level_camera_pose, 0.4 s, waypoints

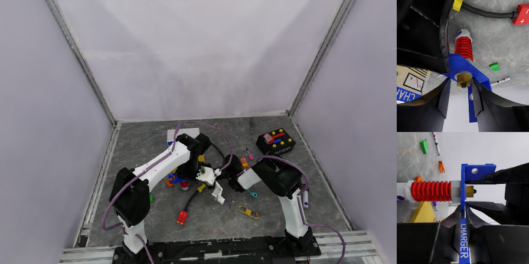R -40 768 415, -97 0 -26, 1 -100 -2, 6. L -77 752 406, -4 100 4, -38 2 -92, 39. Camera 893, -1 76 66, 100 2 0
R490692354403500474501400498006 L481688351496600504462502408039

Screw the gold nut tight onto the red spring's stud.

R490692354403500474501400497000 L481686351498600504529505404039
